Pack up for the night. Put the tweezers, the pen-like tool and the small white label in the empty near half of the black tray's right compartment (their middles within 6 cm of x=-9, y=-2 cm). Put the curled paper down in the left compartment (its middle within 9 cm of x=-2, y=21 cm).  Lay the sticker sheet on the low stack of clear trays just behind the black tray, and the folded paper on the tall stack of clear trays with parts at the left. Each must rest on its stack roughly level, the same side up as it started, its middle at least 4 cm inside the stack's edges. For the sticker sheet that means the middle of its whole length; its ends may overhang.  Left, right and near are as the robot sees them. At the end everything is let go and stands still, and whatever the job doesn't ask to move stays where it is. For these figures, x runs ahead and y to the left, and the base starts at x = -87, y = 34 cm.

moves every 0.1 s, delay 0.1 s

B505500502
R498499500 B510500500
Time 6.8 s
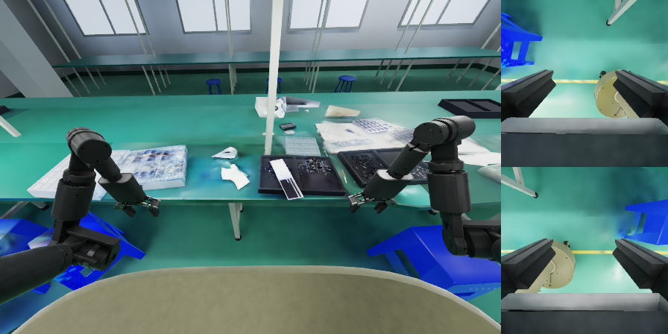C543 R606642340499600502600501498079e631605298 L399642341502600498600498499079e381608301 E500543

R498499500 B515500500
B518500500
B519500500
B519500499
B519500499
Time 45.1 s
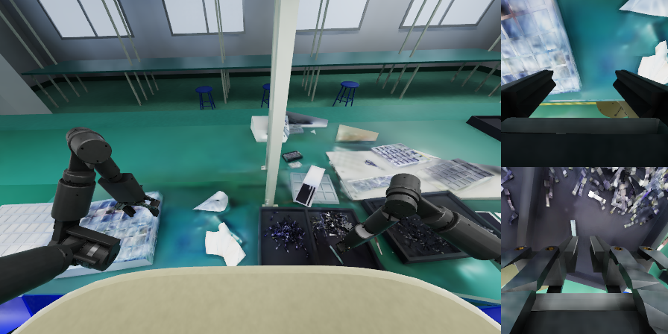C543 R599675318499600509596498528017e658603275 L402644335502600498600498500079e385610295 E500543

R556499518497517500505
R555499518497516500505
R555500518497516500505
R555500518497517501500e514482493
R547505516497515501500
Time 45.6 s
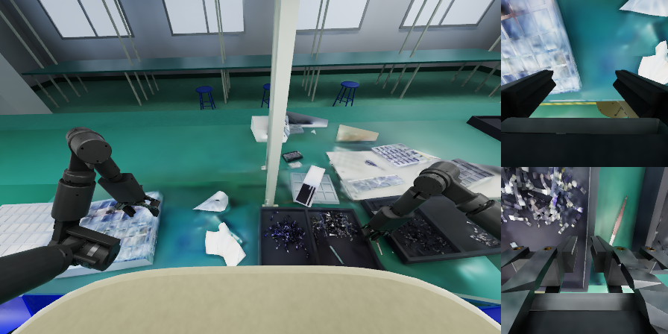C543 R629676327501600502600499496020e668595269 L402644335502600498600498500079e385610295 E500543

R539510513497513500500
R522521507499507500500
R508530503
R502525500
R500517500
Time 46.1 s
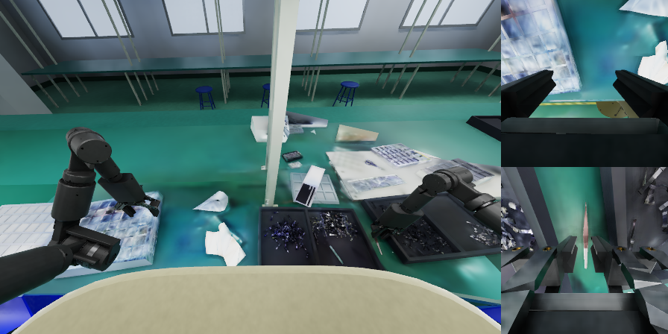C543 R640686331501600500599499484020e669594268 L402644335502600498600498500079e385610295 E500543

R499508500
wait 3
R501500500
R501501499
R501501498
R501501497
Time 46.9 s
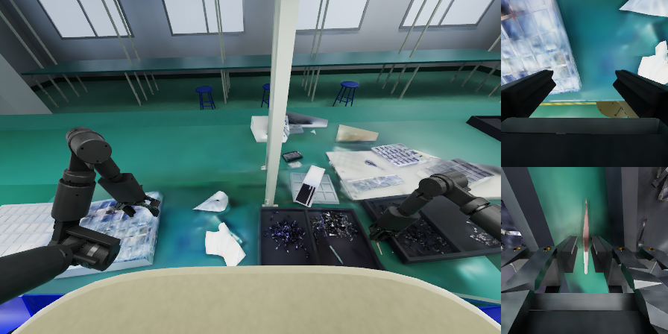C543 R640688331501600500599499484020e668596267 L402644335502600498600498500079e385610295 E500543

R501502498499500500500
R500501498
R500501499
R501502499
R501502499
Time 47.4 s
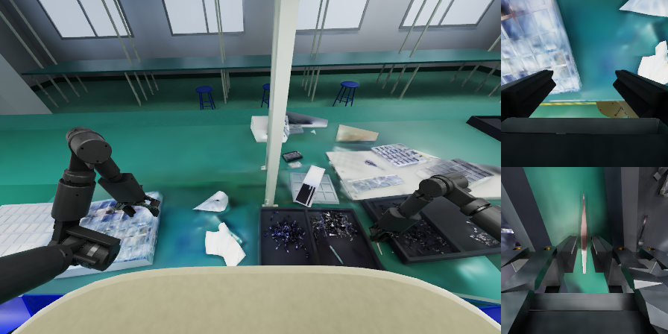C543 R640689330501600499599499485020e668596267 L402644335502600498600498500079e385610295 E500543

hold
R500501499
R500502500
hold
R500501500
R500501499
R500502500
hold
R500500500
hold
R500499500
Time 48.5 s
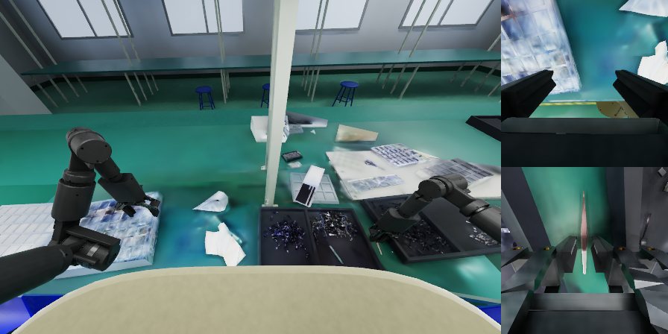C543 R640690330500600500599500485021e668596267 L402644335502600498600498500079e385610295 E500543

R500498500
hold
R500500500500500500479
R500500500500500500479
R500500499500500500488
R500500499500500500493
R500501500500500500493
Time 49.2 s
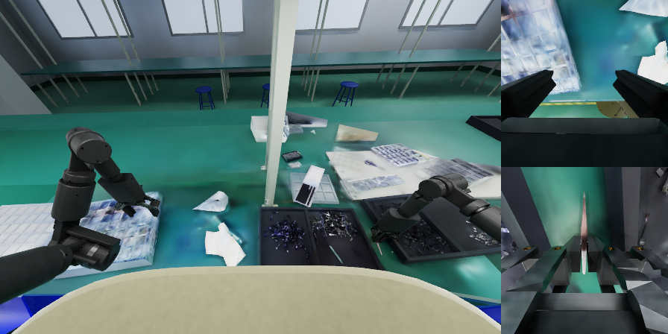C543 R640690330501600499599499485008e669595267 L402644335502600498600498500079e385610295 E500543

R500500500500500500493
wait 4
R499487500
R498474499
R488467496500501500493
R478464491500502500493
R460479484500503500493
R446495479500505500493
